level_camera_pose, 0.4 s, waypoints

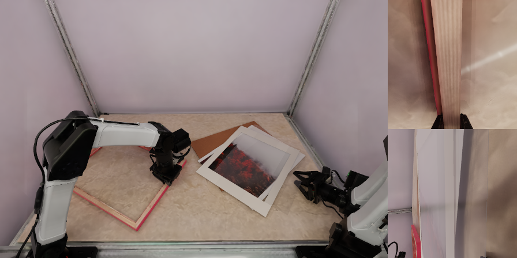R 403 620 441, -51 34 79, 28 93 -22, 44. L -107 626 430, -1 100 -2, 89 0 -46, 14. Camera 649, 0 64 77, 100 1 0
R601655360449534579528593478044 L473656358499600498589500454014

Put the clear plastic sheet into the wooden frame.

R600655362452535580527593476038 L468652350502600496572496431000
